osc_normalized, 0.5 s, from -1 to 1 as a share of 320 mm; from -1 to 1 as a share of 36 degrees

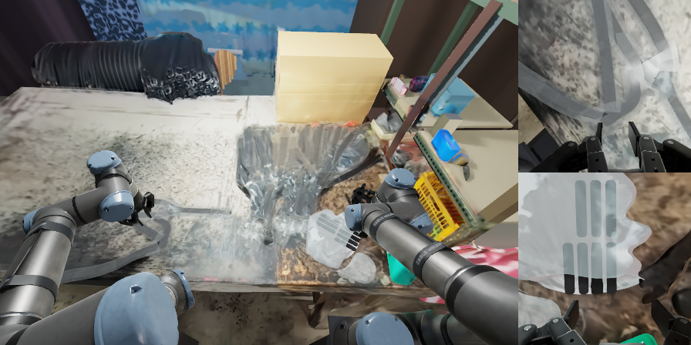R 380 -439 79, 0 0 -100, 84 -54 0, 88. L 332 402 149, 0 0 -100, 86 -52 1, 36. Camera -82 -30 926, 65 2 -76, 5 -100 2

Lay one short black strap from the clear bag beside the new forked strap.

[0.003, 0.000, -0.047, 0.004, -0.008, 0.000, 0.46, 0.000, 0.000, 0.000, 0.000, 0.000, 0.000, 0.19]
